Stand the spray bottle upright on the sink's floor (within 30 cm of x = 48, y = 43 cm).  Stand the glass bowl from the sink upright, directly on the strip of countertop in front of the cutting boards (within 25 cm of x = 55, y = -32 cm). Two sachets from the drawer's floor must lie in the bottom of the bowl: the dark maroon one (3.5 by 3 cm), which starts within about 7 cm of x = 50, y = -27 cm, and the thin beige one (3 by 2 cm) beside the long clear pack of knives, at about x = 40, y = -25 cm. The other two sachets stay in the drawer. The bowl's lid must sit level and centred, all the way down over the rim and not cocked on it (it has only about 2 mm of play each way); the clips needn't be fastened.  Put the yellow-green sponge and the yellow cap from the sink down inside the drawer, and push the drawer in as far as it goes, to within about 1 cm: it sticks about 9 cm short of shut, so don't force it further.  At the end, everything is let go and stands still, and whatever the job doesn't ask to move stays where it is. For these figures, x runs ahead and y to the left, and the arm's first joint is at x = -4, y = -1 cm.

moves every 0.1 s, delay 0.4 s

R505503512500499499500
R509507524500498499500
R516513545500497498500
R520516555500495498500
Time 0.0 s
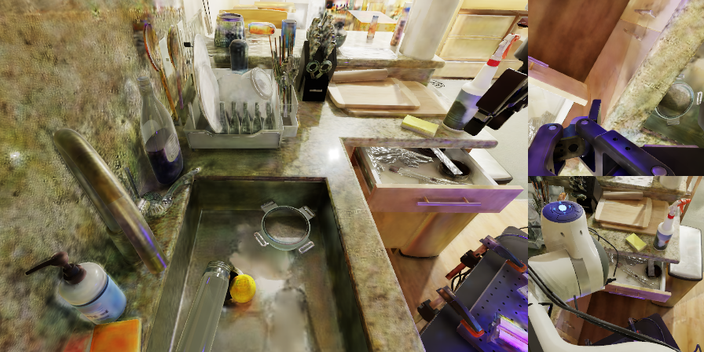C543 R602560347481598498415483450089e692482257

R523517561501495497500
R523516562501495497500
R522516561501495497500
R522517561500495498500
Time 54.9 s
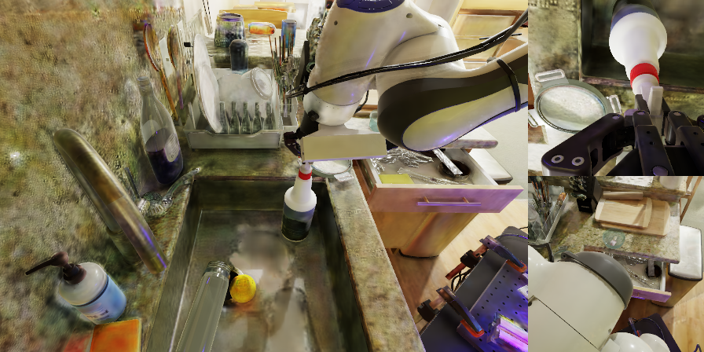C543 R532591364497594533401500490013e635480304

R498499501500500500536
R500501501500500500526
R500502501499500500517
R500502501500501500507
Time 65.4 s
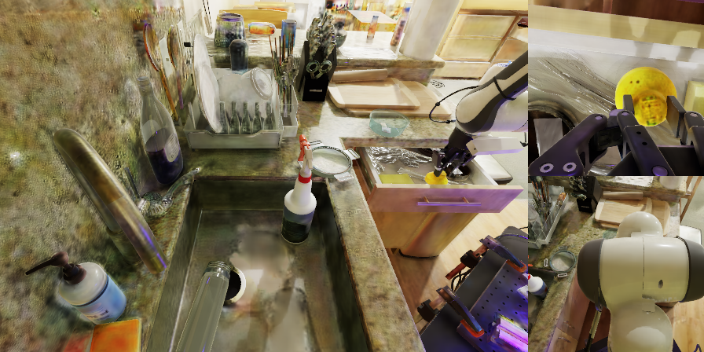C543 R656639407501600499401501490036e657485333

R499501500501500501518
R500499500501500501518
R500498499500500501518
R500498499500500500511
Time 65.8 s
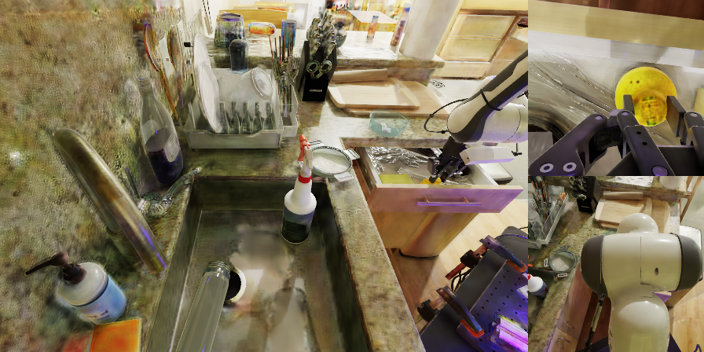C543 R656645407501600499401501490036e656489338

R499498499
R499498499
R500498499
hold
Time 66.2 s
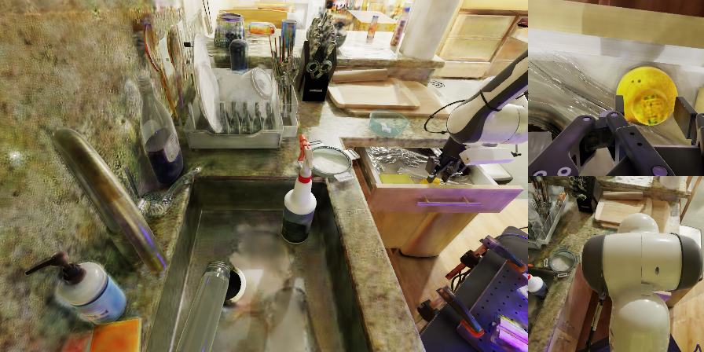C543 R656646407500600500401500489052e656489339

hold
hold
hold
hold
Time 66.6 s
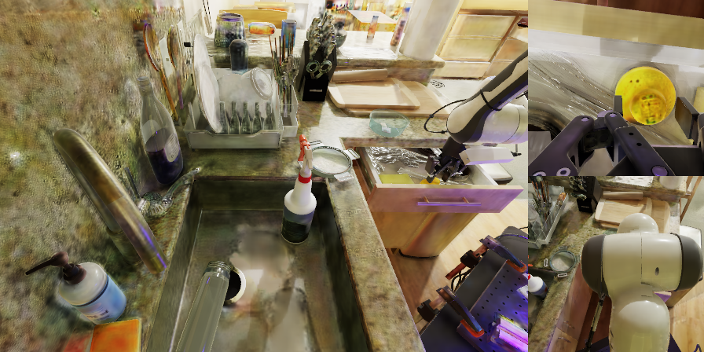C543 R656645407500600500401500489053e656489338

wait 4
R500488500
R500475500
R493457499499504501500
R487449498499507501500
R472450499500513500500
R462455498500519499500
R452461499499522499500
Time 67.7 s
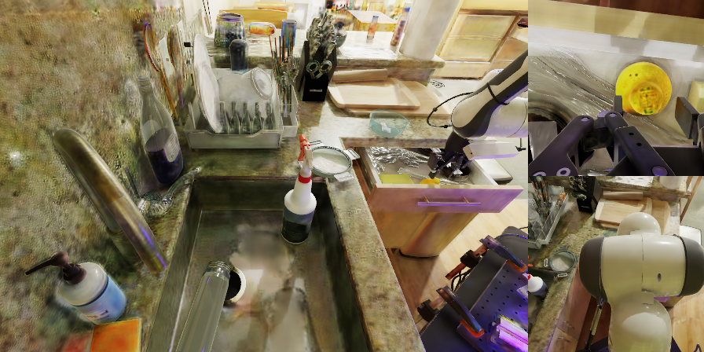C543 R656638407500600500400500491053e657485333

R451462501499523500500
R449465502499524500500
R445469500500524499500
R441475500500524499500
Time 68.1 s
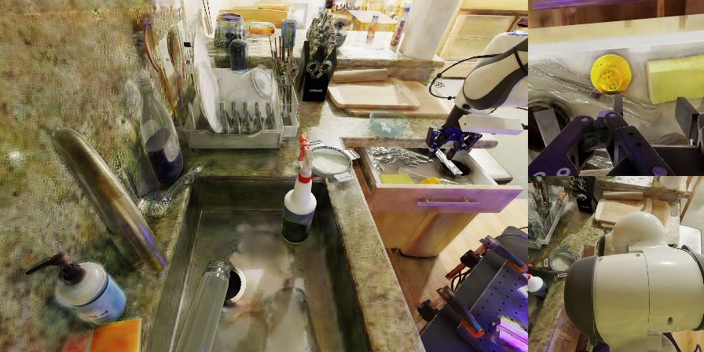C543 R643618407499600501401499513053e658477319

R440478501499525499500
R439485502499525500512
R436489503499524500512
R434495502500524500511
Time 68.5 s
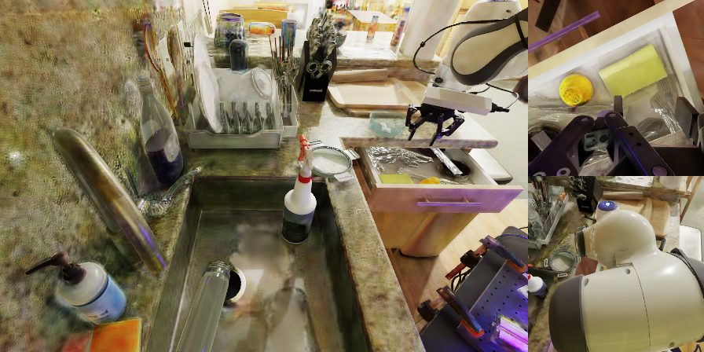C543 R620604407499600501412499547053e656476313

R435496502499524500500
R443498503499521500500
R449499502499518500500
R465499502500513500500
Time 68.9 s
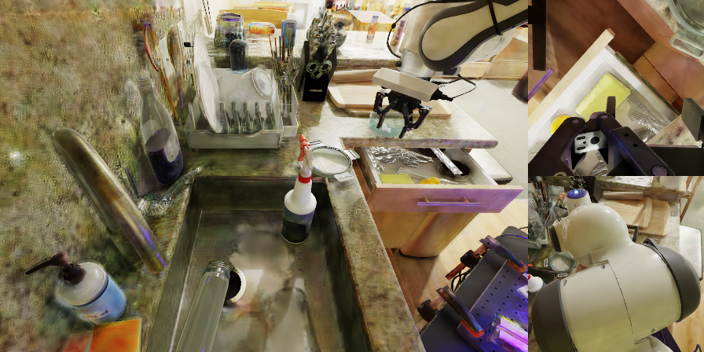C543 R595598407500600501435499576065e649478315

R475499501499508500500
R490500501499503500500
R496500502
R498501500
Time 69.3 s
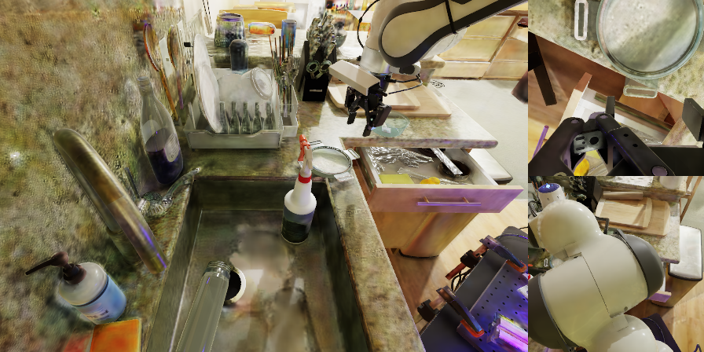C543 R573597407500600501460499592065e640482320

hold
hold
hold
hold
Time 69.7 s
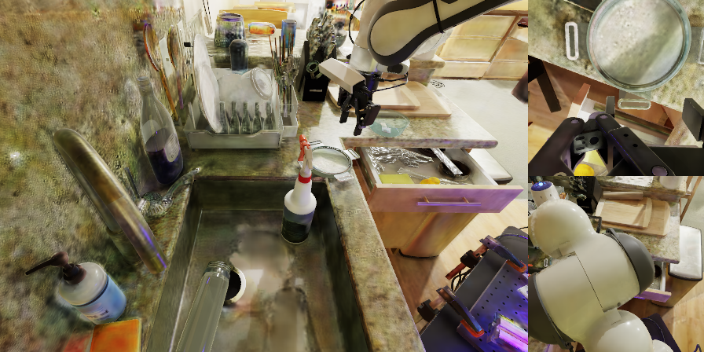C543 R568596407500600500464500593065e637484321

hold
hold
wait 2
R506510501
R511520503
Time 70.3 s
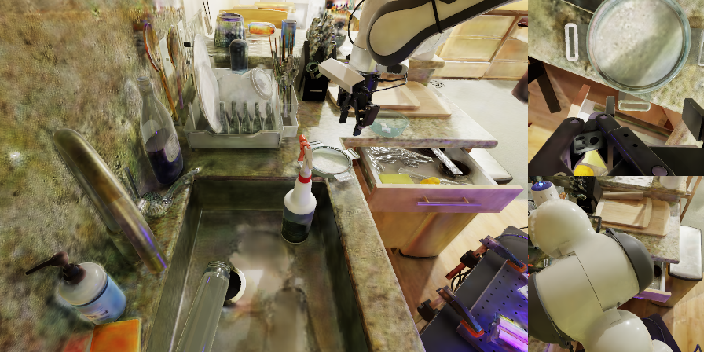C543 R568597407500600500464500593065e637484321

R519537506501501500500
R523545508
R520545506
R513539505
R504527501
R501520500
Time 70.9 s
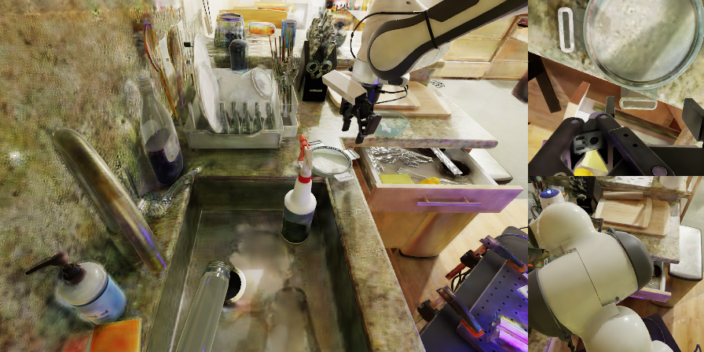C543 R574607409501600500465500594065e636486324

R500508500500500501460
R499501500500500500460
R500498500500500500460
R500499499500500500460
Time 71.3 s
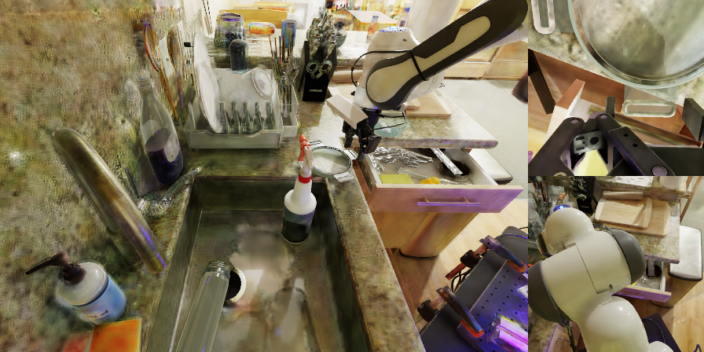C543 R578622410500600500465500594065e634490329

R501499500500500500460
R501499500500500500460
R500499500500500500460
hold
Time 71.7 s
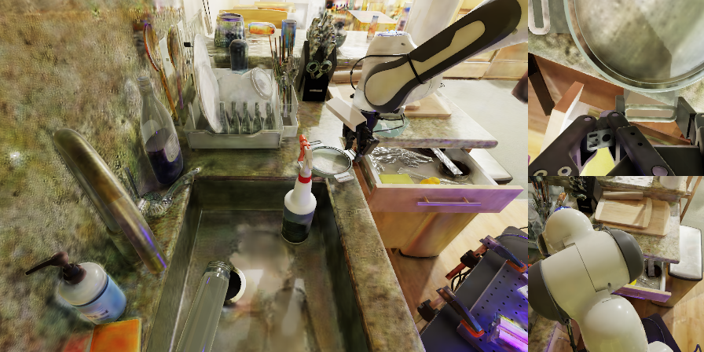C543 R578623410500600500465500594050e633491329

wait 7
R501494500
R501488500
R507481504501502499490
R513480508501503499490
R524472515500505498490
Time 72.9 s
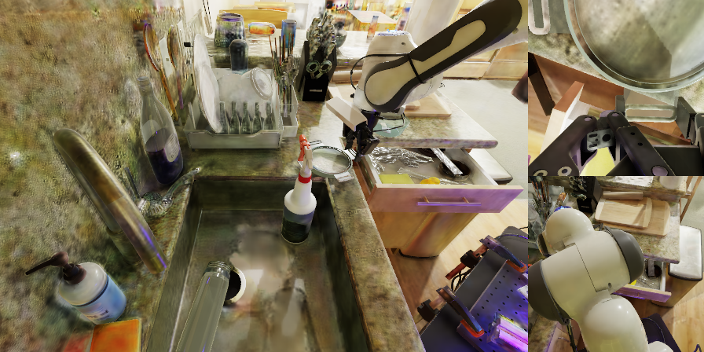C543 R578623410500600500465500594050e633490329

R531463520500506498490
R539465527500507498490
R541475528500507498490
R546493532500507497490
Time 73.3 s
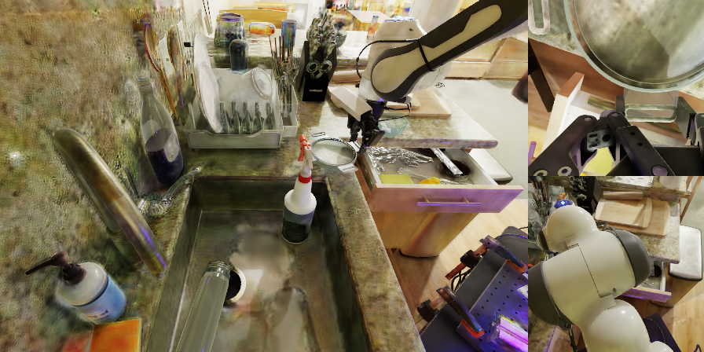C543 R582615413501600501468500595050e636488327

R549499535501507497490
R551502536500507497490
R550502536500507498490
R549501537500507498490
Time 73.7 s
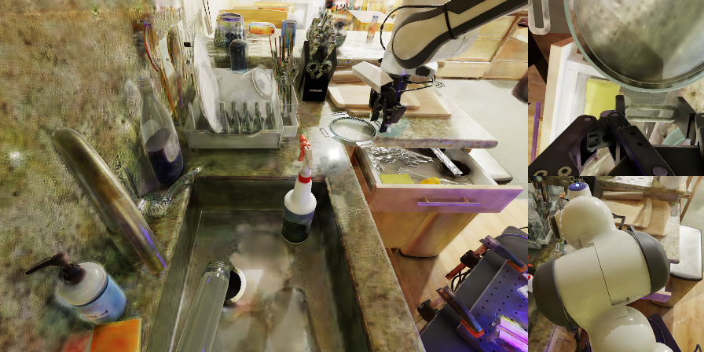C543 R598602423504600500478500598050e642485326

R549502537501507498490
R543503532500506498490
R537502528500505499490
R524501520500504499490
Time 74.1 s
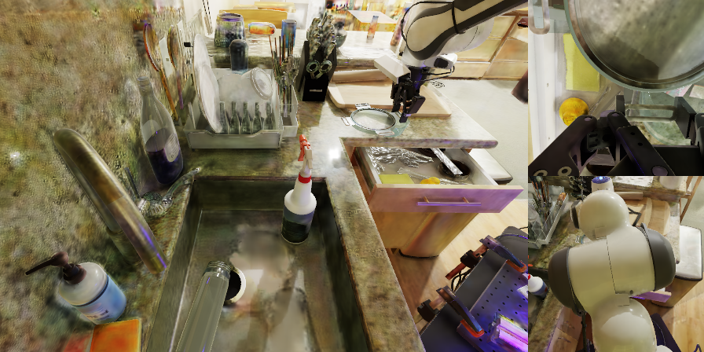C543 R620602438508600500489500599050e645488332

R517501515
R505501506
R501501503
hold
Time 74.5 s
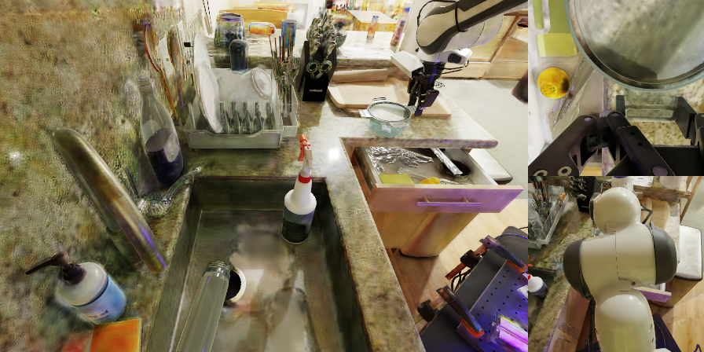C543 R638603450510599500498500600050e646492339

hold
hold
hold
hold
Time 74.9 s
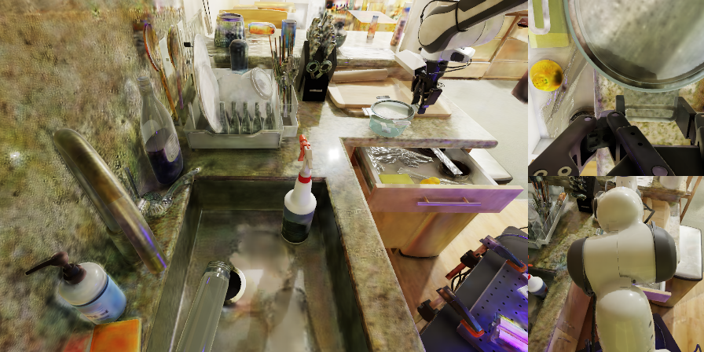C543 R641603453511599500499500600050e647494341

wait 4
R500507500
R499514500
R501517501
R502514501500500501490
R503507500500501502490
R504505500500500503490
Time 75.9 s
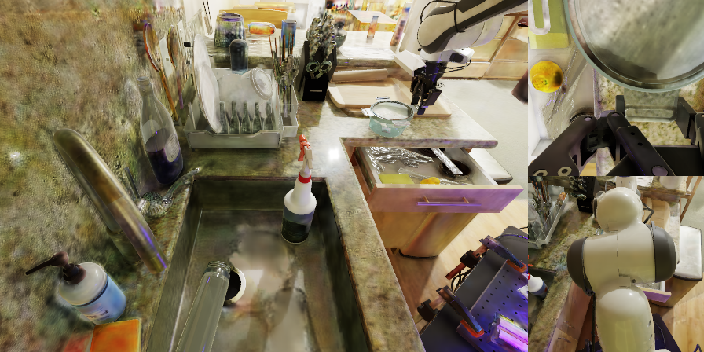C543 R641605453511599500499500600050e647494342

R502506500501500504490
R500506500501500504490
R500506500501500504490
R499505499500500504490
